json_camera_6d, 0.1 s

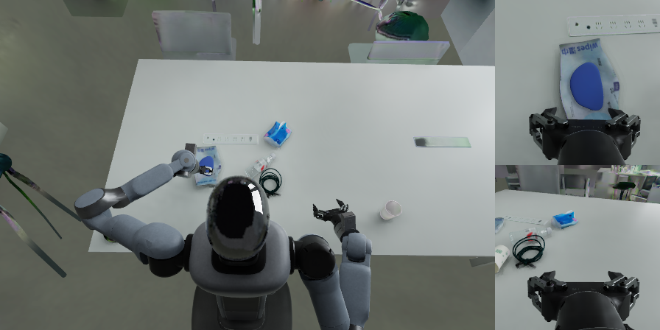R 334 159 1292, -15 -42 89, 98 -18 8, 103. L -227 39 1465, 9 18 98, 99 8 -10, 102. Camera 1343, 0 -47 -88
{"right": {"position": [0.334, 0.159, 1.292], "rotation": [-0.128, -0.887, -0.444, 0.980, -0.182, 0.083], "gripper": 0.103}, "left": {"position": [-0.227, 0.039, 1.465], "rotation": [0.098, -0.980, 0.173, 0.992, 0.081, -0.101], "gripper": 0.102}}

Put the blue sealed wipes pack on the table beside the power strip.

{"right": {"position": [0.334, 0.159, 1.292], "rotation": [-0.128, -0.887, -0.444, 0.980, -0.182, 0.083], "gripper": 0.103}, "left": {"position": [-0.228, 0.041, 1.487], "rotation": [0.098, -0.980, 0.174, 0.992, 0.082, -0.095], "gripper": 0.103}}
